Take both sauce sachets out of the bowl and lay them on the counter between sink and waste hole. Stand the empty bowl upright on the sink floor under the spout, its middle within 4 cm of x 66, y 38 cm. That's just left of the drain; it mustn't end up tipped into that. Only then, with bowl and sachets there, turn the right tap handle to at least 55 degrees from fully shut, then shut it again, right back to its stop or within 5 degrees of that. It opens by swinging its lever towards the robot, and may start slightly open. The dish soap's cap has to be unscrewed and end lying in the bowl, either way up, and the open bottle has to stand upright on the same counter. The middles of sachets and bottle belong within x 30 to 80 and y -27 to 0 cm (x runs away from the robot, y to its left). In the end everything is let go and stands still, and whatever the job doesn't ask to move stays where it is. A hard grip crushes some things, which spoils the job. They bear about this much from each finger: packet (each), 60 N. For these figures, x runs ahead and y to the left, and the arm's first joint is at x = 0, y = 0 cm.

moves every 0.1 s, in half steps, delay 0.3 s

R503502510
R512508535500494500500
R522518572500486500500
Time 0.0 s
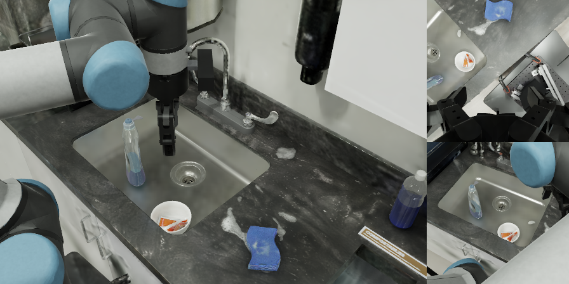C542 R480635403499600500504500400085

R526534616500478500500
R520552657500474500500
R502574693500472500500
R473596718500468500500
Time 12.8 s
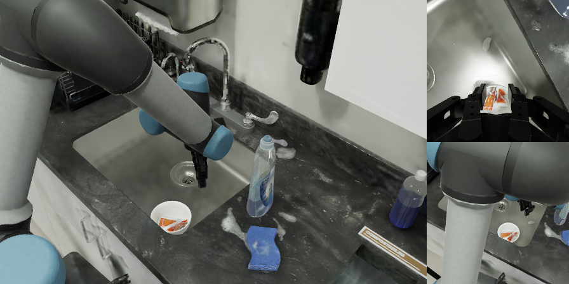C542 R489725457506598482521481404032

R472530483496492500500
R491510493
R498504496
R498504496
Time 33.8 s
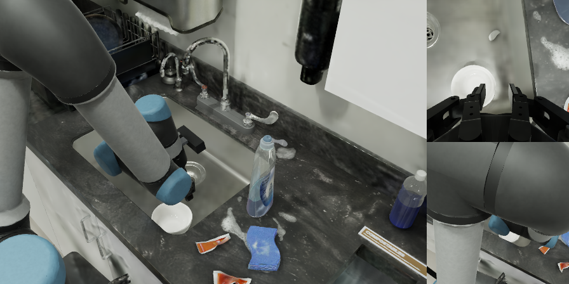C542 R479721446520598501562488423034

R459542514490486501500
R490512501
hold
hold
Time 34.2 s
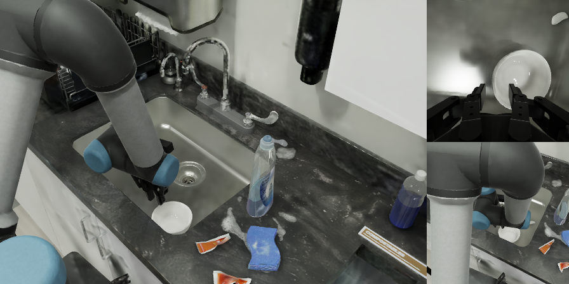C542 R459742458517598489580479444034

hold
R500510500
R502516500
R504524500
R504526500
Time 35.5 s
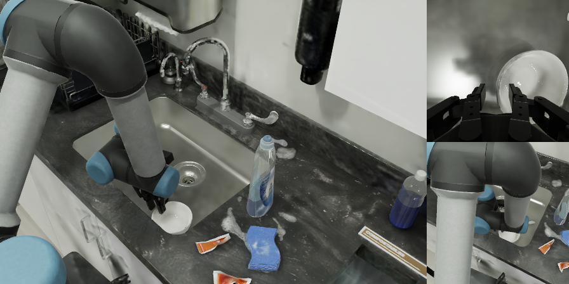C542 R459752458517598488581479445034

hold
hold
R502500500500500500466
R502500500500500500466
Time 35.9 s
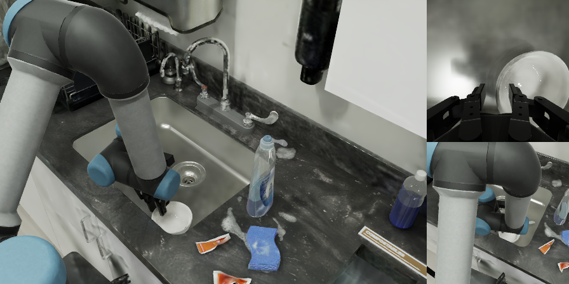C542 R459754458517598488581479445034

R502500500500500500469
R500500500500502500484
R500500500500500500493
R500500500500500500492
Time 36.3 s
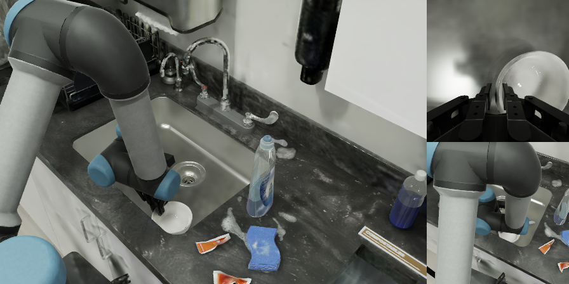C542 R460754458517598488581479445012

R500490500500500500492
R500480498
R498462522
R499450546
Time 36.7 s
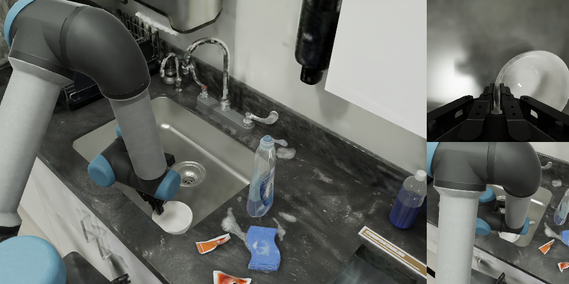C542 R460754458517598488581479445008

R499446570
R500448572
R498462559
R496472541
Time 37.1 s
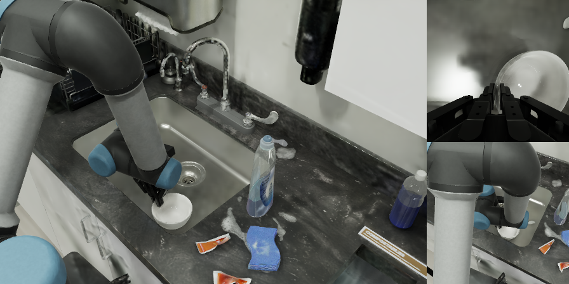C542 R460746464517598488581479445008

R496486519
R497492508
R498496502
R498494502
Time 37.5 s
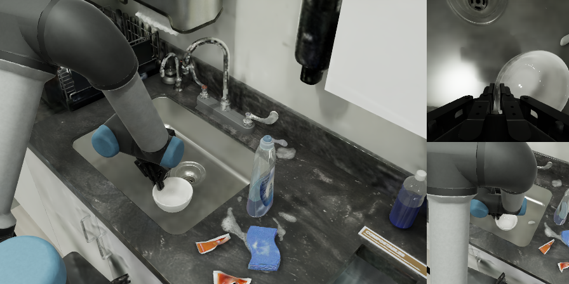C542 R460742472517598488581479445008

R498496502
R498496502
hold
hold
R501500506500496500492
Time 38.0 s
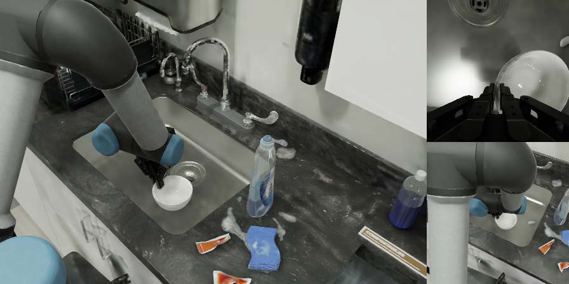C542 R460741472517598488581479445008

R502502522500488502492
R503508544500476502492
R503514566500464502492
R503520582500452502492
R502522594500446504492
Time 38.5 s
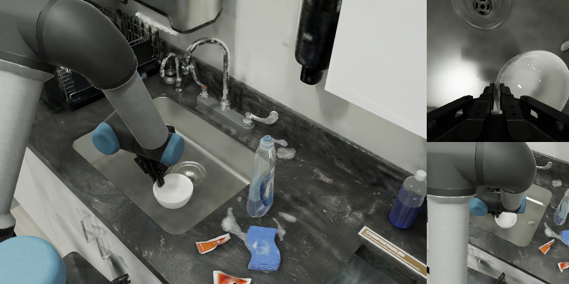C542 R460741475517598489583480449008

R500526600500440502492
R497526605500436502492
R493528605500434500492
R491528604500436500492
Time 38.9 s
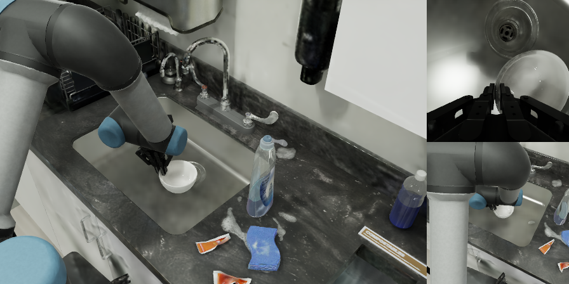C542 R461744493518598496596481480008

R490528594500442498492
R488524582500448498492
R489522568500456496492
R489518551500466498492
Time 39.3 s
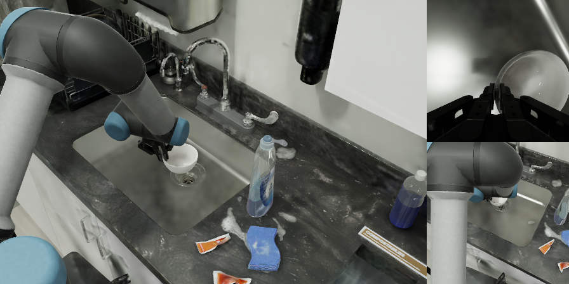C542 R460748510519598503597481515008

R493514531500478498492
R495508513500490500492
R498508500
R500506498
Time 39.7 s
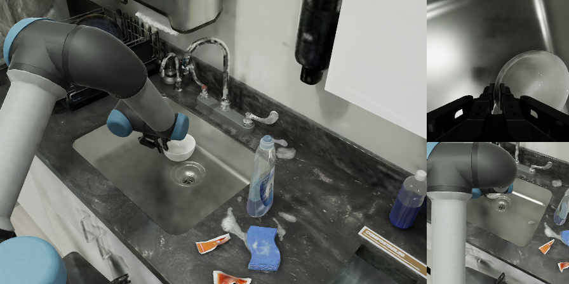C542 R458751523519598509589479541008

R500506498
R500506500
R500506500
hold
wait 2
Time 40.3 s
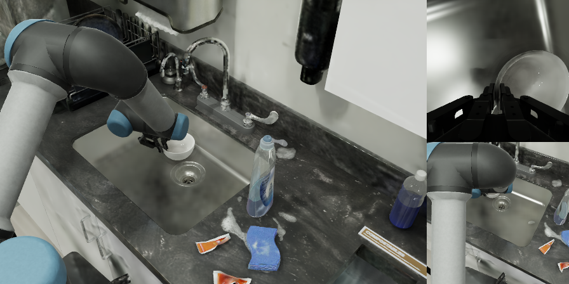C542 R458751523519598509588479542008

R500506500
R500510500
R500512500
R500510500
R500506500
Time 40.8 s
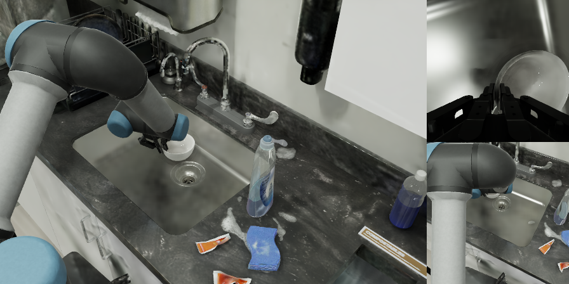C542 R458752523519598509588479542008

R500504502
hold
hold
hold
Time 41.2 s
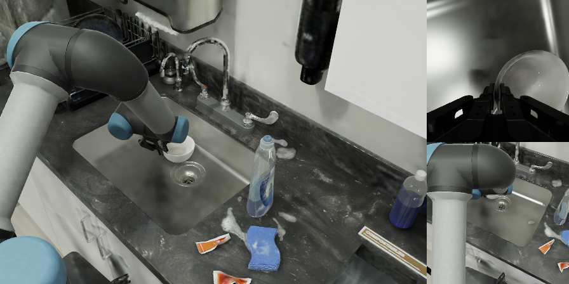C542 R458754523519598509588479542008

hold
R500502500498500500522
R500500500498500500522
R500500498500500500522
R500500498500500500511
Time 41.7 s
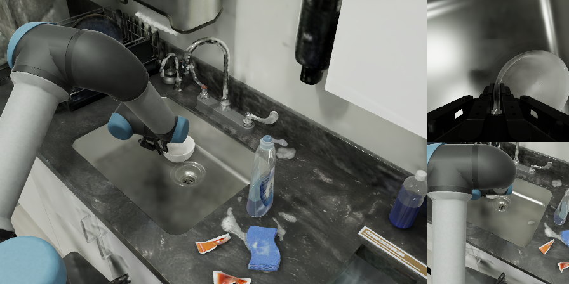C542 R458754523519598509588479542008

R498488498
R498476498
R491448495
R489428493
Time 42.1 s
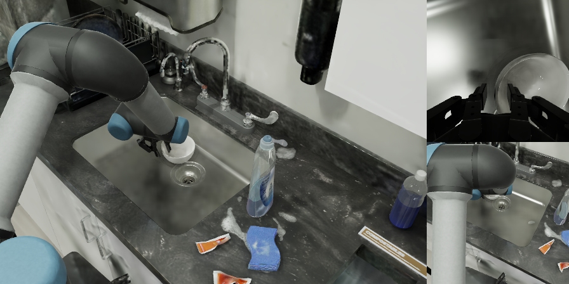C542 R458754523519598509588479542030

R503408476
R520404458
R538406440
R547412435
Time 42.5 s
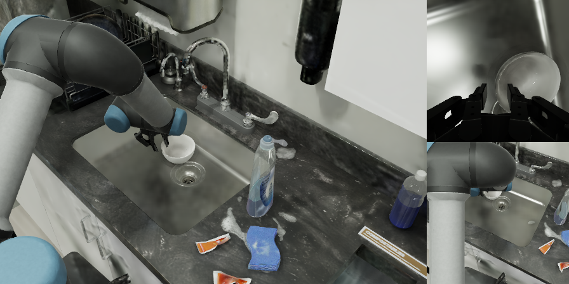C542 R456743521518598508588480543030

R553418430
R555418430
R548426437
R545432445
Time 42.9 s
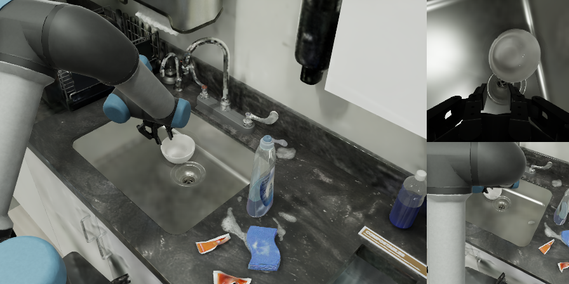C542 R463729511519598508588480543030

R530452461
R521466474
R511484487
R505492493
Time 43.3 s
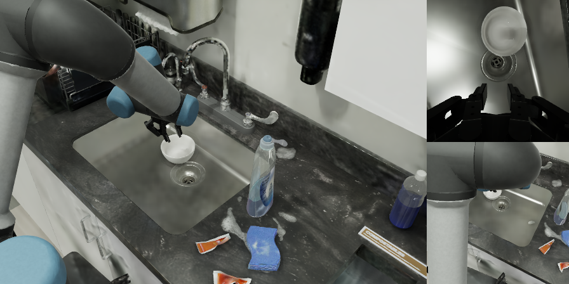C542 R471717500519598509588480543030

R502496498
R502496498
R502496498
R502496498
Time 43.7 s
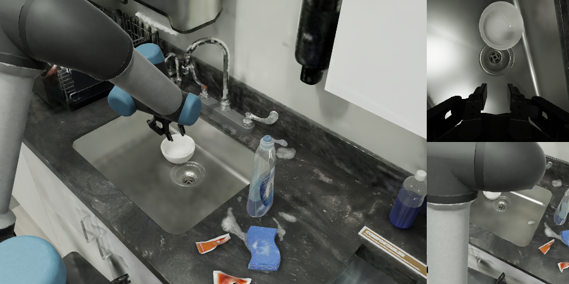C542 R473714498519598509588480543030

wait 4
R502500500502502500500
R506498501502510500500
R512494503504520502500
R519490506506530501500
R525488505510540501500
R529486507512548503500
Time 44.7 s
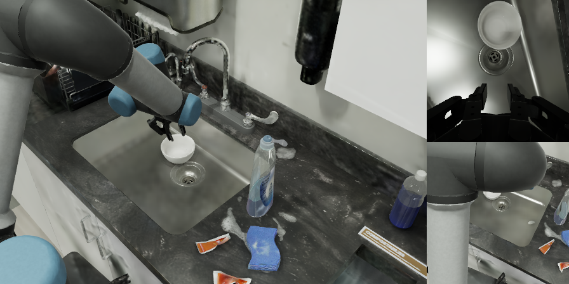C542 R473714498519598509590479539030

R535484508512554503500
R537482510514558503500
R539480510514562503500
R541482508517564504500
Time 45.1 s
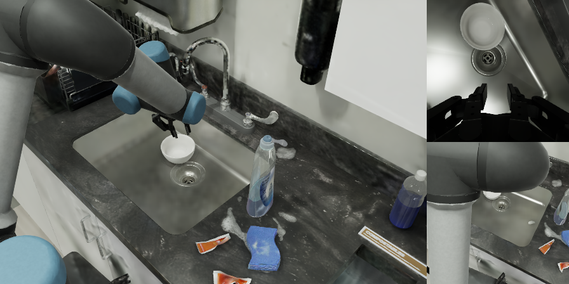C542 R478712499520598510597479513030

R543480508517566504500
R541480508517564504500
R539480508517562504500
R537480506517558504500
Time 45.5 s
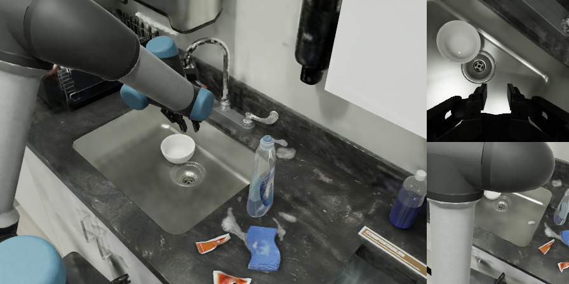C542 R486708500522597511593483468030

R535482504514552503500
R531484505512546503500
R525486505510538503500
R519490504508528501500
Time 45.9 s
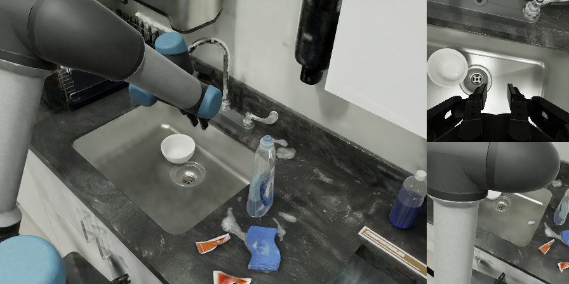C542 R491705501523597512577489438030

R512494503506516501500
R506496501502508500500
R504498502
hold
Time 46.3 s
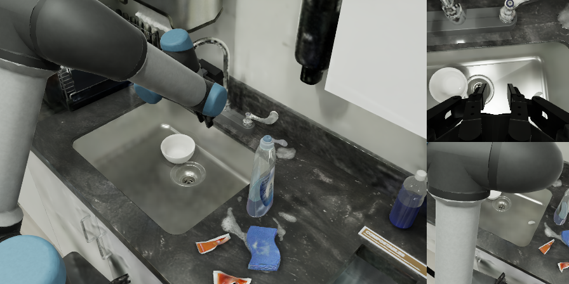C542 R495703501524596512562495421030

hold
hold
R502500504502502500500
R513500507504510502500
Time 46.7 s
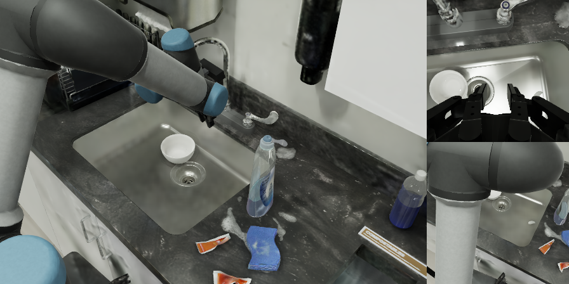C542 R496703501525596512560495420030

R526500513506524501500
R540500518510536503500
R550500521513546505500
R561502522515554506500
R567502525517560506500
R571504525519564506500
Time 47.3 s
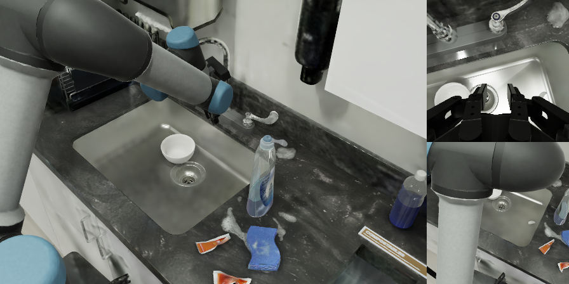C542 R501702504526596513546500411030

R573502523519566506500
R575504520519566506500
R570504517519564506500
R566504515519558506500
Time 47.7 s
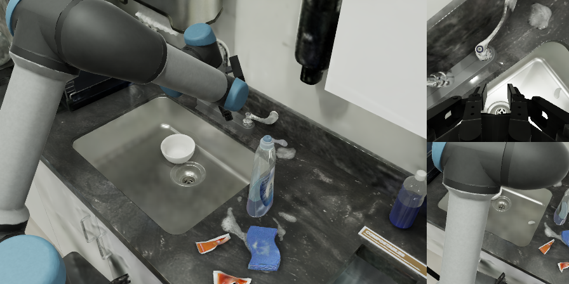C542 R513701509527595514509512401030

R560504512517552506500
R551506509513542505500
R539506504508534503500
R522506502506520503500
